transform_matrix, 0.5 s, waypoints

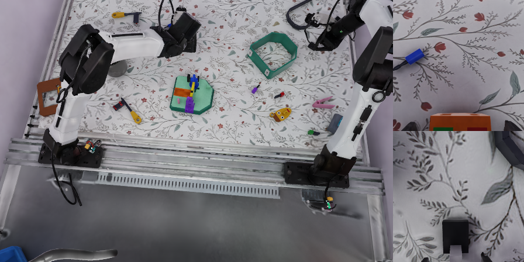R 487 -434 36, 15 21 -97, 84 -55 2, 42. L 465 79 38, 70 -1 -71, -2 -100 0, 71. Camera -154 -21 854, 31 2 -95, 8 -100 1
right matrix: 0.526 0.836 0.155 0.487 0.810 -0.548 0.207 -0.434 0.258 0.017 -0.966 0.036; gripper: 0.042
left matrix: 0.712 -0.017 0.702 0.465 -0.013 -1.000 -0.011 0.079 0.702 -0.001 -0.712 0.038; gripper: 0.071

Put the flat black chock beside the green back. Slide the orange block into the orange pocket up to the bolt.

right matrix: 0.537 0.833 0.133 0.486 0.806 -0.553 0.211 -0.432 0.249 -0.007 -0.968 0.024; gripper: 0.043
left matrix: 0.710 -0.019 0.704 0.467 -0.014 -1.000 -0.013 0.080 0.704 -0.001 -0.710 0.041; gripper: 0.072
